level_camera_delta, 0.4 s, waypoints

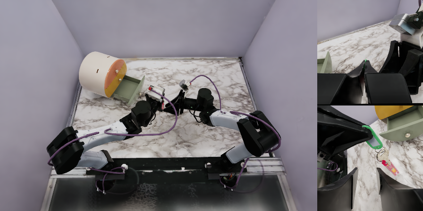R 43 770 436, -97 7 22, 22 46 86, 41. L 18 705 466, 47 2 88, 88 1 -47, 2. Camera 954, 0 87 50, 100 0 0

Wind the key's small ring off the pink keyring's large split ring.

R511490535503518502501 L500500500500500500498
